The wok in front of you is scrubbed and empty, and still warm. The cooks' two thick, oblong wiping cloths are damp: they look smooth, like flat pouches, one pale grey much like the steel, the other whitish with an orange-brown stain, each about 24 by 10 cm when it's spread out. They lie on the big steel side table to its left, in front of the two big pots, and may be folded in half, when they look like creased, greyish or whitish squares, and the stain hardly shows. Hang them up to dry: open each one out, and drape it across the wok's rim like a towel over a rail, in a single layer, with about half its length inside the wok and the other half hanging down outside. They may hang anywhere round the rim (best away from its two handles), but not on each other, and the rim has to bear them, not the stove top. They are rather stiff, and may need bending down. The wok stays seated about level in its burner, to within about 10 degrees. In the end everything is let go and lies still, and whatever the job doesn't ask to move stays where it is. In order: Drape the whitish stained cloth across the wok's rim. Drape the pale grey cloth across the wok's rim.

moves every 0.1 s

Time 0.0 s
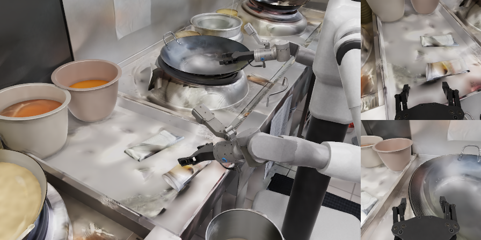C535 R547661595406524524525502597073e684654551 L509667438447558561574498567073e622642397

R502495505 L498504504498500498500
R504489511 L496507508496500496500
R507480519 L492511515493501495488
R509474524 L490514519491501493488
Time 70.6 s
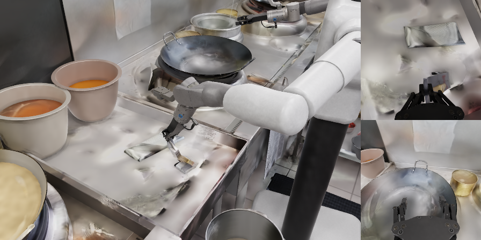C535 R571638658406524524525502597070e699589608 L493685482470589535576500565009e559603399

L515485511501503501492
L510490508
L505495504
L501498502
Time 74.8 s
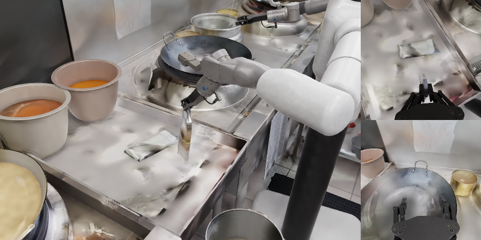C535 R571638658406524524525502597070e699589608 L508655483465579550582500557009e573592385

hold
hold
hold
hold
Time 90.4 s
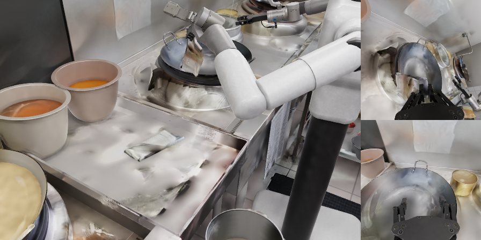C535 R571638658406524524525502597070e699589608 L512614562479539590547424544009e546613430

L504485527507498498492e501519528
L505485530508498497492
L505488526506499498492
L504491528506499498492
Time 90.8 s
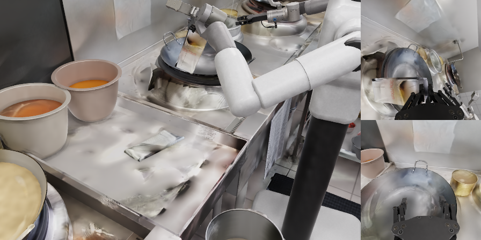C535 R571638658406524524525502597070e699589608 L514609573478531592544418538009e546618440

L504492533506499498492e503512533
L505496525503500498492e504511526
L504501524502501497492
L502504530502500498492
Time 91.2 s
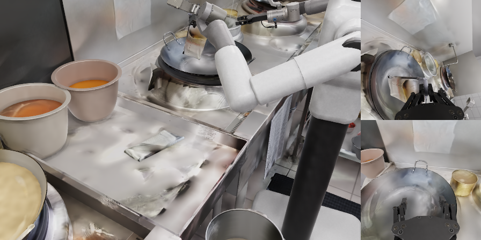C535 R571638658406524524525502597070e699589608 L515608584478527594541415534009e547620450

L503503523
L504504523501501499492
L502505530
L504504523501501499492
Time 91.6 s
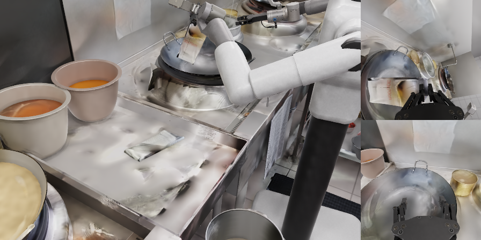C535 R571638658406524524525502597070e699589608 L517609596479525594540414532009e549620461

L502506520e505502519
L500510524501500498492e507502522
L500518522501501496492
L494525514500500496492
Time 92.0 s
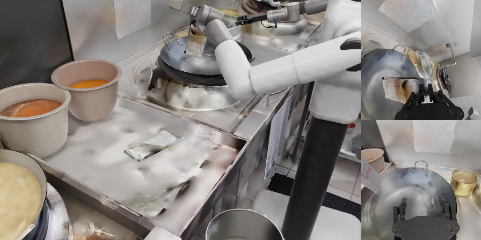C535 R571638658406524524525502597070e699589608 L516614603480525595538413531009e551620466

L489532505499499496492
L488536501499499496492
L492523499
L494522497499499497492
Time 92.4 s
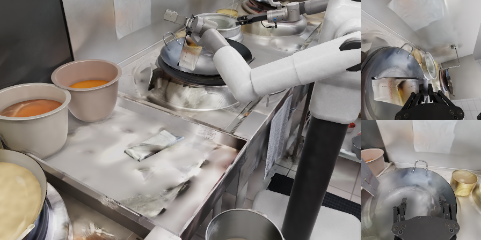C535 R571638658406524524525502597070e699589608 L512625604480526594533411532009e552623467

L492527495500499497492
L490534486499498496492
L490532480498497496492
L492526476499497496492
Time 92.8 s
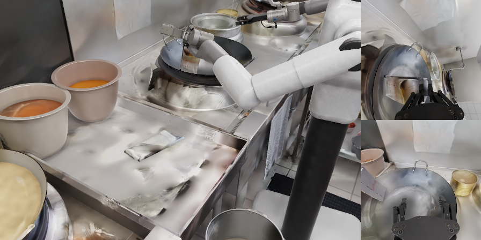C535 R571638658406524524525502597070e699589608 L508636598478529593528410534009e553627463

L493523473500497496492
L495515481500498498492
L496515482500498498492
L496517477501497497492
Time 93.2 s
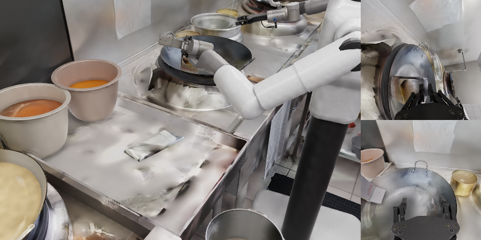C535 R571638658406524524525502597070e699589608 L506643589476530592524409535009e554631455

L496515481500497498492
L497515481500498498492
L496518477500497497492
L495517481499497497492
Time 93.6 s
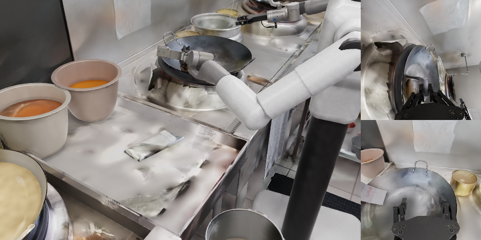C535 R571638658406524524525502597070e699589608 L504651580473531591518409537009e556635448

L497516484500498496492
L497518481501497495492
L497517484500498497492
L499515489500499496492
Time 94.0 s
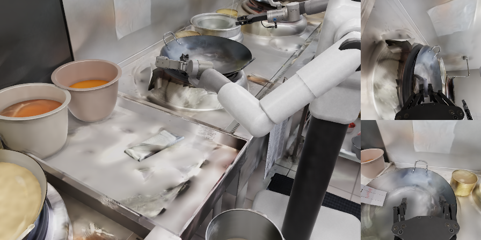C535 R571638658406524524525502597070e699589608 L503656575472532591513408537009e558637444

L499516490500499495492e508508497
L497519488499498496492e508509496
L499512494500499497492
L499509496500500498492
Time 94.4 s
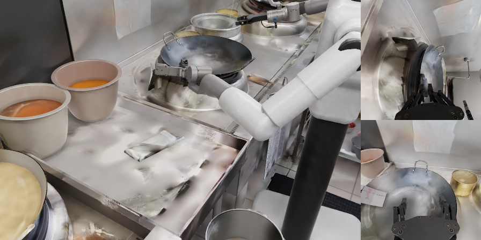C535 R571638658406524524525502597070e699589608 L502661572472534590508408537009e560639443

L499510495500499497492
L499511495
L499510495500500498492
L499508496
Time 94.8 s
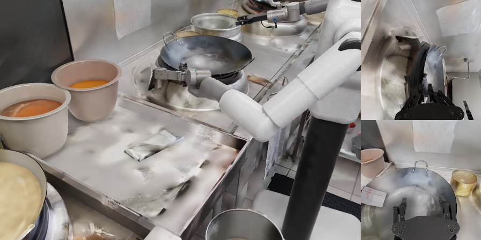C535 R571638658406524524525502597070e699589608 L502665571473534590506407537009e561639442

L499507497499499498492
L499507497
L500506498
L500506498500500498492
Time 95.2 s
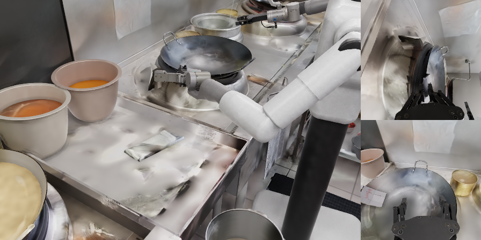C535 R571638658406524524525502597070e699589608 L502667570473535590504407538009e561640442

L500505498
L500503499
hold
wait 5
L499503499500501500492
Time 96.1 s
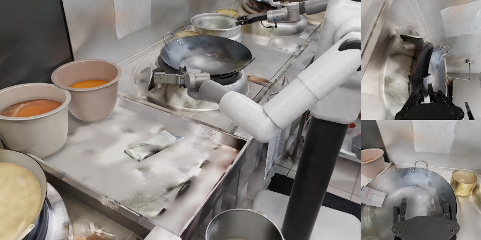C535 R571638658406524524525502597070e699589608 L502668569474536590503407538009e561640442

L498506498500503499492
L495513497500504498492
L493517497500504498492
L494523498499503497492
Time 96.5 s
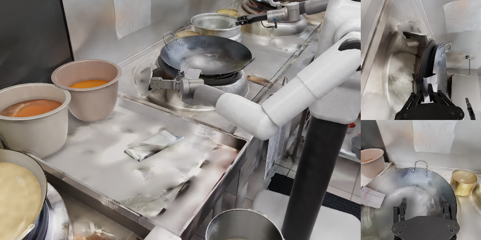C535 R571638658406524524525502597070e699589608 L500674568480536591502407537009e560639444

L496525501499502496492
L499526505499502496492
L501526508499502496492
L501523510499502496492
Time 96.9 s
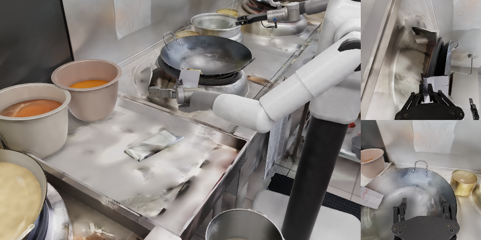C535 R571638658406524524525502597070e699589608 L500684571485537592497407537009e560638451

L501519510499501497492
L500514508499501498492
L501511507499502498492
L500508507
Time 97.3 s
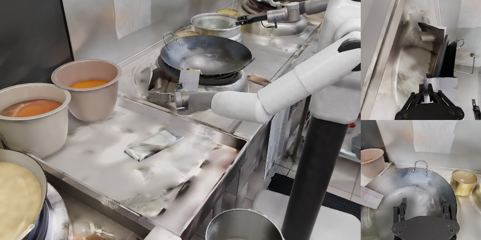C535 R571638658406524524525502597070e699589608 L501690574489538592494408538009e559636459

L500507506
L501506505499501499492
L500505504
L499502503
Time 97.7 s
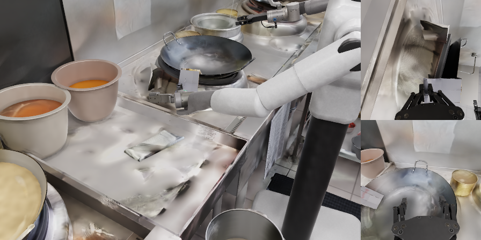C535 R571638658406524524525502597070e699589608 L502692576490539592493408538009e559635464

L500503502
L500503503500501500492
L500504504
L499502502
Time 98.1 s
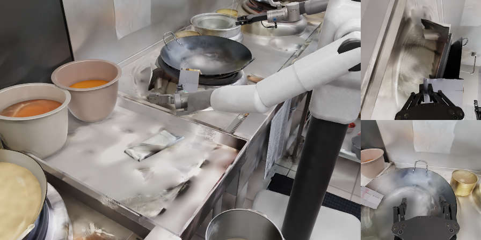C535 R571638658406524524525502597070e699589608 L502693578491539592493408538009e559633467

hold
hold
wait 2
L499500500499500500506
hold
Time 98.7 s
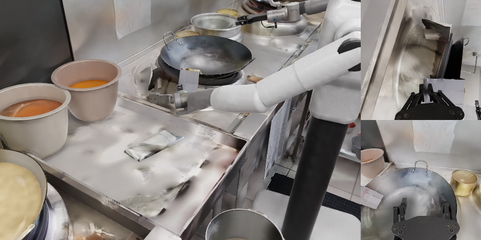C535 R571638658406524524525502597070e699589608 L502693578491539591493408539009e559633467

hold
hold
hold
L500500500500500500514
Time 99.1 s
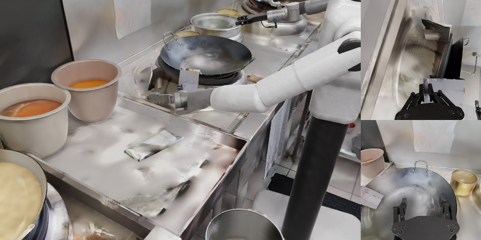C535 R571638658406524524525502597070e699589608 L502693578491539591493408539011e559633467

L500500500500500500506
L498498494500500500514
L497496488500500500509
L494491478499500500514
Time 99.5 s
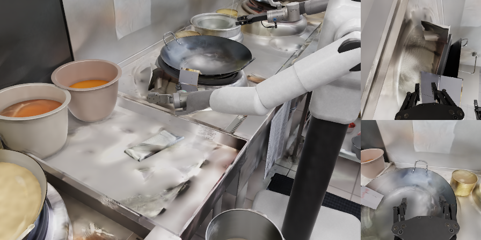C535 R571638658406524524525502597070e699589608 L501692574491540591493408539027e559634463

L493486472499501500509
L495488480500500500505
L494483477497500500500
L492474469495501501500
